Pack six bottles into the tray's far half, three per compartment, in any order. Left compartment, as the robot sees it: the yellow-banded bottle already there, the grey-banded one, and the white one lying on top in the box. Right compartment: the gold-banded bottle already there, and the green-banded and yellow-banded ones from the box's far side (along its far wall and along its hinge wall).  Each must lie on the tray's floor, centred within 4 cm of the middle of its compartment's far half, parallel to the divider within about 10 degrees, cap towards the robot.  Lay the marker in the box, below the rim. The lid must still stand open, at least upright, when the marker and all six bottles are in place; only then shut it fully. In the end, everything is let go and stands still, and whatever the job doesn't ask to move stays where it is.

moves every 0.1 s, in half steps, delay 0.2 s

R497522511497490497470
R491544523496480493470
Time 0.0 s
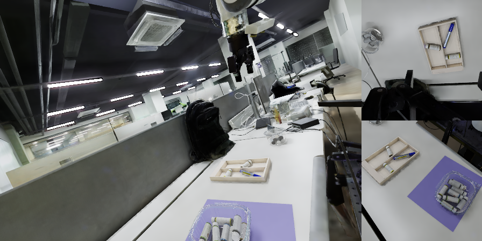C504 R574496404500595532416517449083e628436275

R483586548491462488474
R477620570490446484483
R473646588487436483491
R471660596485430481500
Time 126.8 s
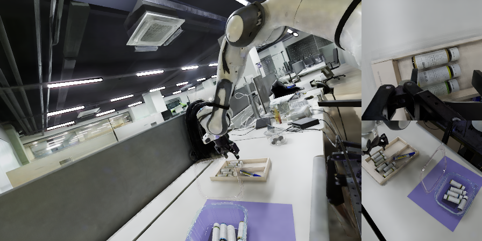C504 R545593462521597515553501415067e583460372

R526478392508628529479
R522476393505628528488
R520474394505628526500
R518472394502630522500
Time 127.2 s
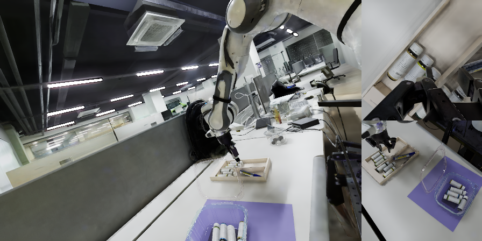C504 R547591450514599508493509401034e584452366

R518472394499630521500
R517474398497624519500
R519474404496618517500
R516478426497580511500
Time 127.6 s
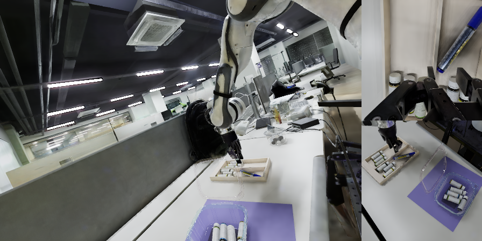C504 R548590439506600503433506426033e585446360

R515482447498546507500
R511484464499522504500
R508488473499512502500
R507490478499506502500
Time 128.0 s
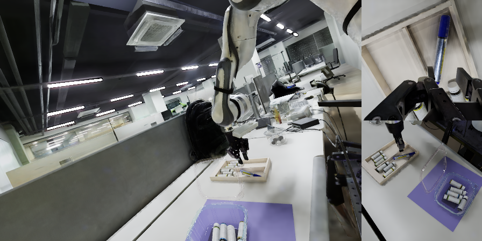C504 R549588431501600500410501457033e585442355

R505490478
R503490481
R502492485
R502494491
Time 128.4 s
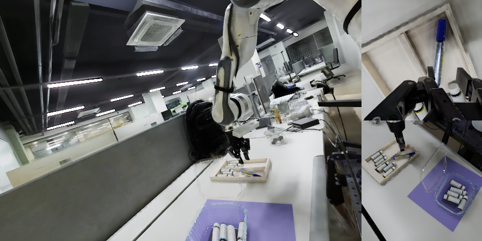C504 R550588430501600500408500460033e586441354

hold
hold
R501504504
R499504504
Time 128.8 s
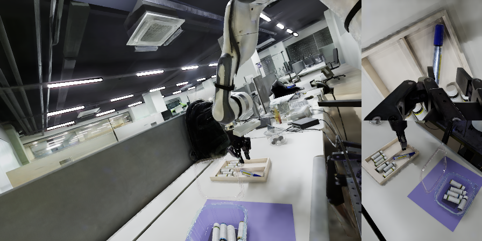C504 R550586428500600500408500461033e586440352

R499504504
R499504504
R499504504
R499504504
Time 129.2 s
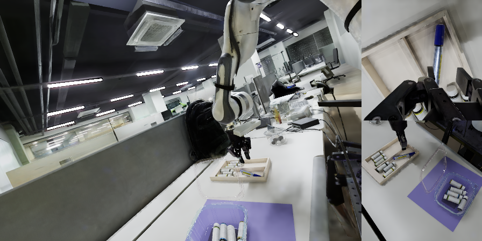C504 R550586428500600500408500460033e586440352

R499504504
R499504502
R496534507500504500500
R493564512500506500500
R493588512500506500500
R492600510500508500500
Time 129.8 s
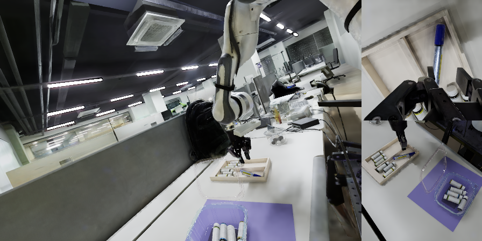C504 R550587428500600500408500460033e586441353

R490592511500506500500
R490578511499506498500
R491552506
R495532503
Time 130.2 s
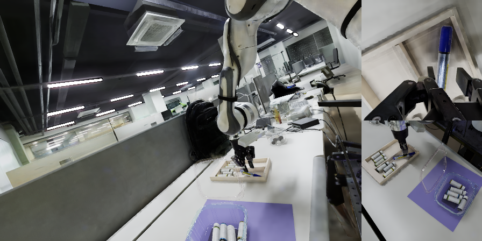C504 R551600428500600500408500461033e583447360

R494516502
R495506503
R493502504
R493500504
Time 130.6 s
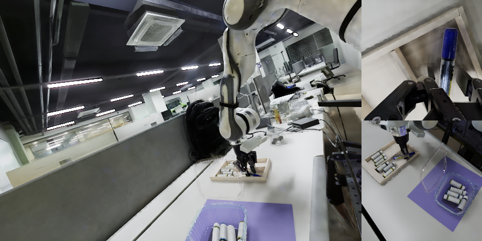C504 R551606428500600499408500461033e581450363

R493500504
R495500503
R495502503500504500467
R499502502500502500467
R501502502500500500470
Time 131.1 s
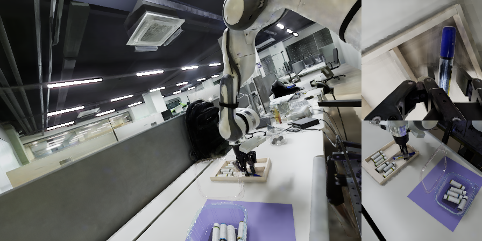C504 R550605428500600500407500463031e581450363

R500502500500500500479
R502502499500500500483
R502502499500500500483
R502502499500500500483
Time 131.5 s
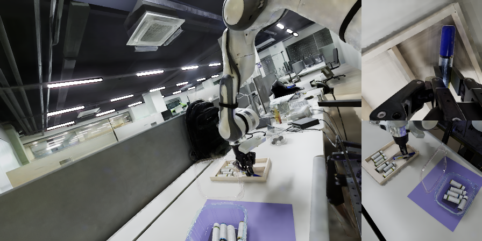C504 R550605428500600500407500463017e581450363

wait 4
R507488488500476500490
R514474474500454500490
R512448476498440501490
R512424476498434501490
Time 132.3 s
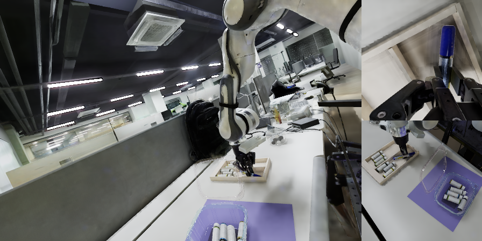C504 R550605428500600500409501459016e581450363

R500386469498436501490
R488356455498438499490
R468334426498452499490
R455322400497466497490
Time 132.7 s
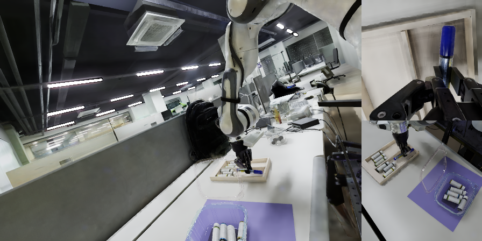C504 R549599428499600501424500435016e585446360

R446322380497478497490
R444324370497484497490
R443328366498488499490
R443332366498490499490
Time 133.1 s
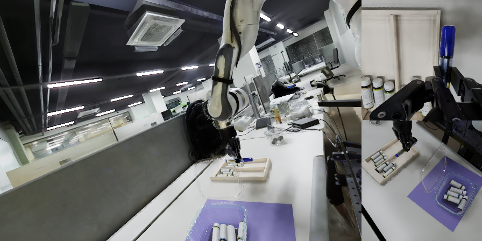C504 R540577420500600501436501423016e589436345

R440340365498490499490
R438348363498492499490
R427370356496490501490
R418388352496490501490
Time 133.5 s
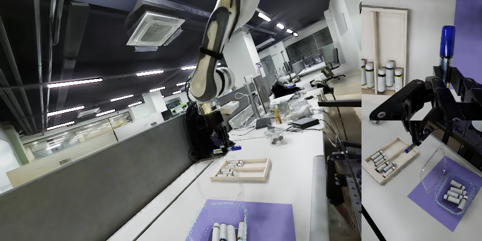C504 R528555405500600501441501419016e591428324

R415450357496488501490
R415506365496488499490
R421572380494490500490
R427620395492492500490
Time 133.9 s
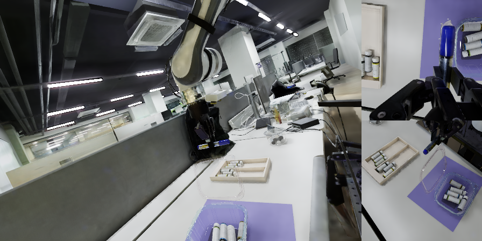C504 R514541387500600503446503416016e594426311

R430652415494494502490
R434670428496496501490
R436672436496496501490
R437670440494496502490
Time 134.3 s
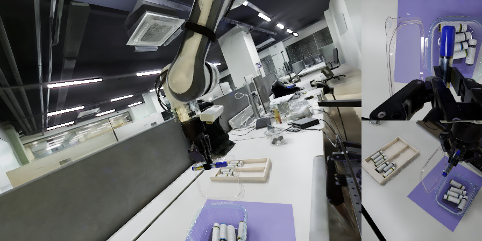C504 R503556372500600502450502413016e588428317

R448640450494498502490
R456610464
R467562484
R479528497
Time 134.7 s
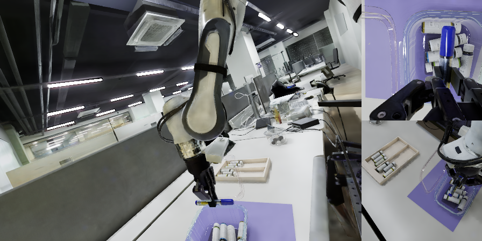C504 R496580363500600500452500412016e576434332

R486504504
R493492504
R496490501
R498492499
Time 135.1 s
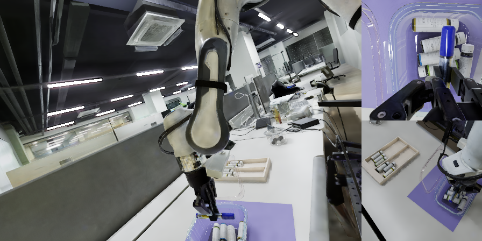C504 R493587362500600498451499413016e571439338

R499492498
R502492499
R504492501
R505492503
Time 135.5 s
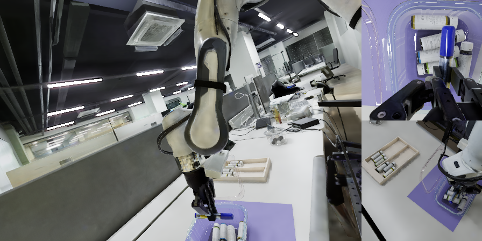C504 R492587362500600499452499413016e571439338

R507494502
R506496500
R508498498
R507500496
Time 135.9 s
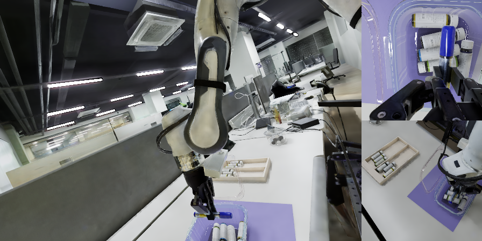C504 R492586362499600500451499413016e571438337

R507502496
R507502496
R505500497
R503500497
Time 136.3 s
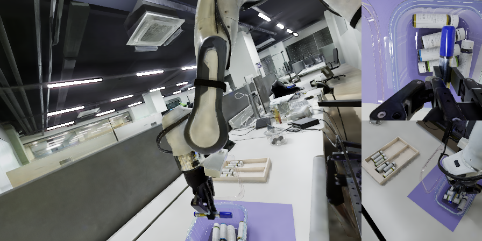C504 R492586362499600500452500413016e571438337

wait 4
R493526504500498500490
R487552507
R488572509
R484588508498496501490
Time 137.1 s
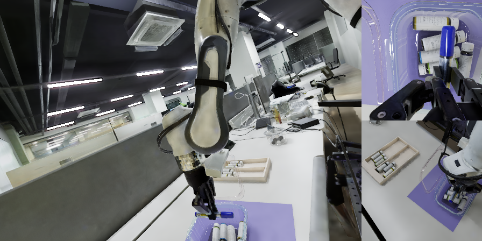C504 R493586362500600500452500412016e571438337

R477582508
R473572507
R471552508500500506490
R471536508500500506490
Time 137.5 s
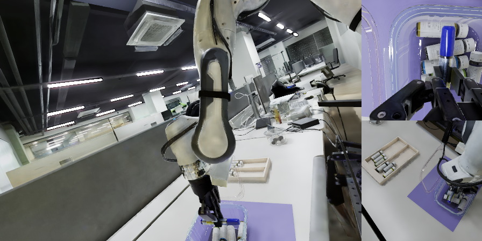C504 R495593362503600500453502412016e567441340

R473524507500500506514
R473518507500500506513
R475518507500500506513
R477518506500500506506
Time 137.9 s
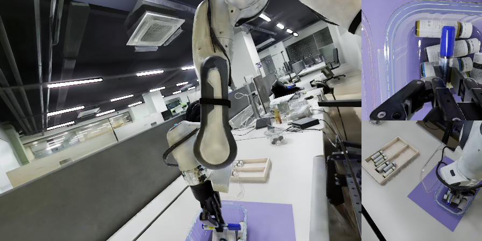C504 R494597362503600500453501412020e564444342

R481520505
R488516503
R492510502
R496504501
